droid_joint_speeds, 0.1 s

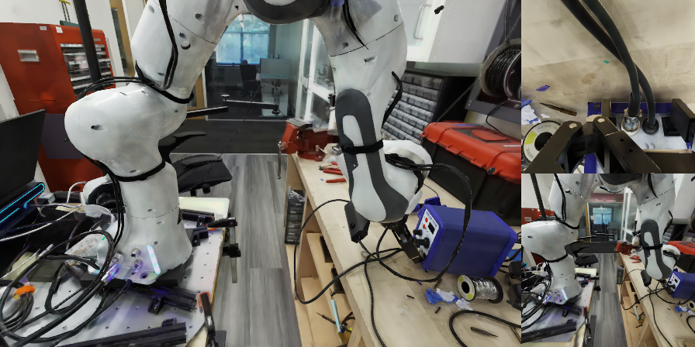R joints -13 36 11 -115 -134 167 138, 633 3 20, 60 -13 -79, 21 98 0, 59. Camera 209 -477 480, 4 89 -45, 100 -4 3

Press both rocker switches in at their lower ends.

[-0.01, -0.01, 0.01, -0.01, 0.00, 0.00, 0.00, 0.34]
